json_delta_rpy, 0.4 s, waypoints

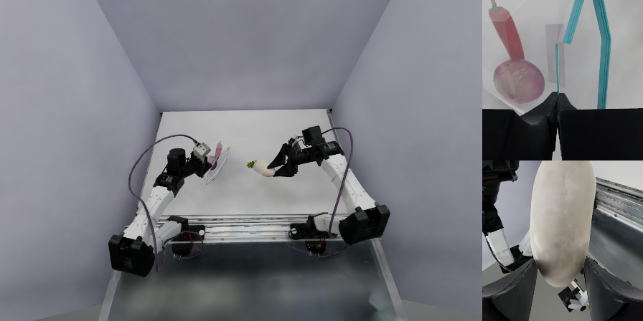R 198 -106 265, 8 83 -55, -31 -50 -81, 46. L 274 170 180, 63 -62 -47, -68 -73 5, 1. Camera -152 13 951, 50 1 -87, -1 -100 -2

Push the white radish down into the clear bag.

{"right": {"position": {"x": -3.3, "y": 1.6, "z": 6.0}, "rotation": {"roll": 2.1, "pitch": -0.1, "yaw": 1.1}, "grip": 0.40}, "left": {"position": {"x": -0.1, "y": 0.1, "z": -0.3}, "rotation": {"roll": 0.0, "pitch": 0.1, "yaw": 0.1}, "grip": 0.00}}
